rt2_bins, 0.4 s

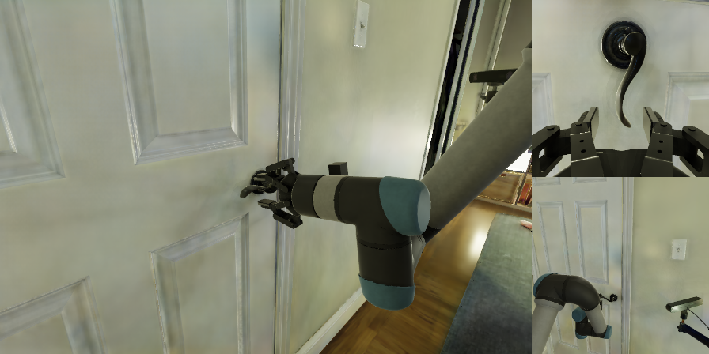R 752 136 152, 98 -8 -20, -20 0 -98, 44. Camera 407 526 357, 62 -71 -32, -75 -66 1

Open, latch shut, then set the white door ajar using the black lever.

0 137 127 126 128 130 128 173
